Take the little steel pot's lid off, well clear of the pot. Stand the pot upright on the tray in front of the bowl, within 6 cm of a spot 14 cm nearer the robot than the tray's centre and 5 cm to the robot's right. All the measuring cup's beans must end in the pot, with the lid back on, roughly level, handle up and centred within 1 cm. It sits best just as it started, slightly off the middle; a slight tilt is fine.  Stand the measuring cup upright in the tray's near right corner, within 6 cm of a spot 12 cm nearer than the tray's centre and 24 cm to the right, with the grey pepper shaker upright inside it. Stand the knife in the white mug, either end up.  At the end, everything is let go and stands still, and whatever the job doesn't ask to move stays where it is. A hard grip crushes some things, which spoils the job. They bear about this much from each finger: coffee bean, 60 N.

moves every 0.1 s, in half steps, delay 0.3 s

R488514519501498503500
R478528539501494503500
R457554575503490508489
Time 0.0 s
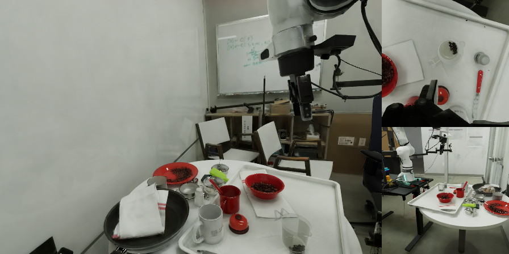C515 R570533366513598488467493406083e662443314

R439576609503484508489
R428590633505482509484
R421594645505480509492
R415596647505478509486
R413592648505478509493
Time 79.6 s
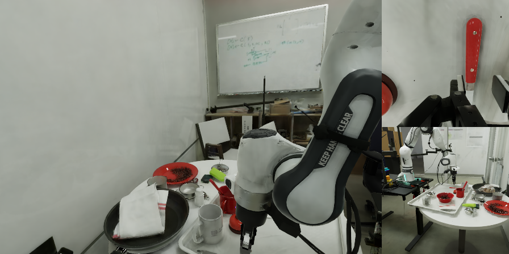C515 R529621350492600503459500409031e602470323

R491552507
R489532506
R490516504
R490506503
R492500503
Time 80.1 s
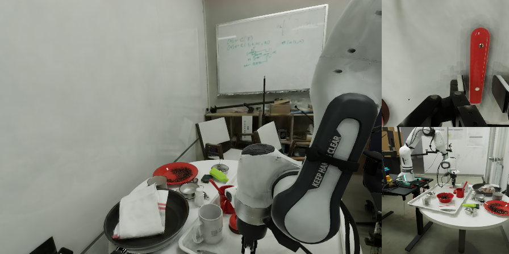C515 R530630350494600503459500409031e597475325

R495500502
R497500503
hold
hold
hold
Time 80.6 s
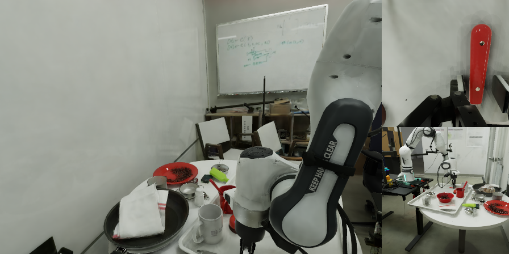C515 R529632351493600503459500409031e596477325

hold
hold
hold
hold
R502500501500500500468
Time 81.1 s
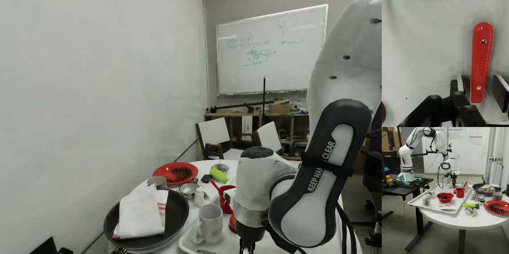C515 R528632351493600503460500408031e596477325

R502500501500500500468
R502500501500500500471
R503500499500500500481
R503500499500500500485
R503500499500500500485
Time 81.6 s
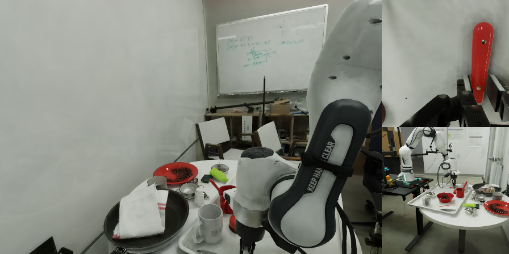C515 R528632351492600503460500408017e596477325

R503500499500500500485
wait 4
R510494496
R521490491
R547482480
R573476469
R573434469
R563394471
R538342481
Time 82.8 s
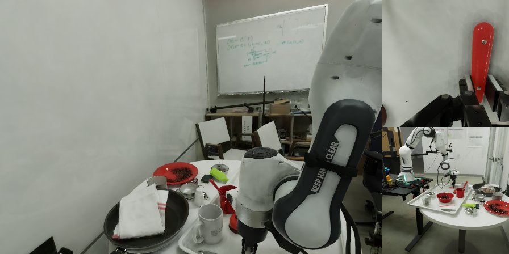C515 R531632350492600504460500408015e597475325

R524306488
R520302488
R522312487
R526356489
R528398490500506496490
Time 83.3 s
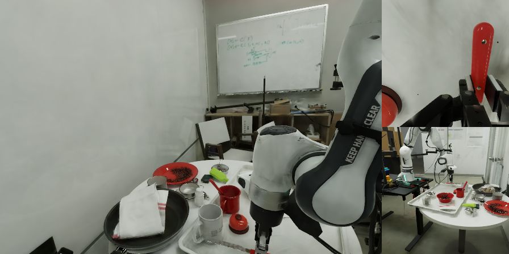C515 R536614348491600504462500408015e608463321

R526442493501506496490
R521472496501506496490
R519486497501504496490
R513490499502504494490
R509488499501504496490
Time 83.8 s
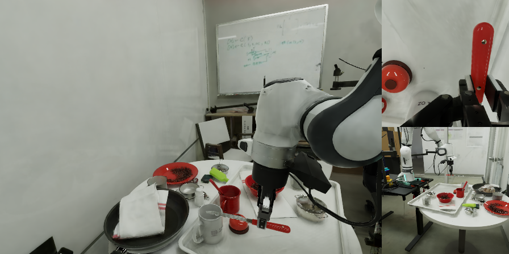C515 R537593347490599503462499408015e626451320

R509486499501504496490
R507486499
R505488498
R503492499
R502496501
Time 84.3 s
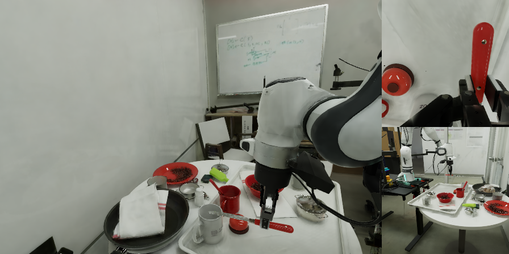C515 R539592346491600503461500408015e627451319

hold
hold
hold
hold
hold
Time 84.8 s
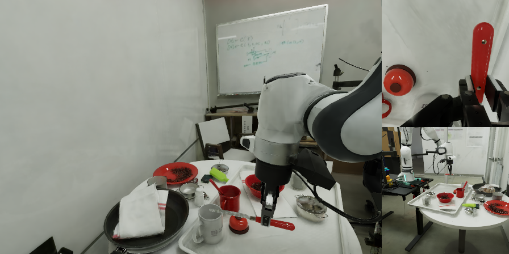C515 R540591346492600503460500408015e628450319

hold
R488492504492512499490
R477484508486522497490
R456464519470544494490
R434448530458560492490
R418442538450570491490
R408446541446574489490
R404460541445576487490
R400472540445576487490
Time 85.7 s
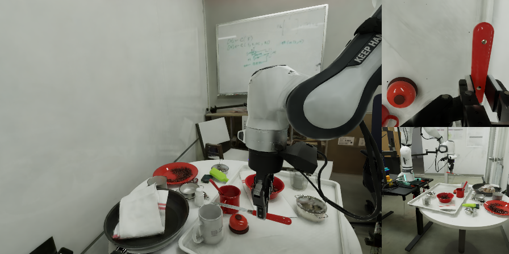C515 R537585348495599490440489420015e628451321

R398486539445576487490
R396494538445578487490
R396502538445578487490
R396504540443578486490
R398506541443576486490
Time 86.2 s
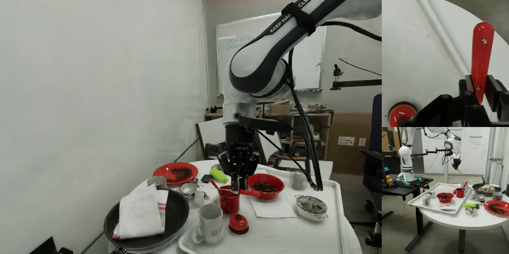C515 R524573354489591460410474466015e621455327

R397506543442576488490
R397506543442576488490
R399506542442576488490
R410518537448568490490
R421528537454560490490
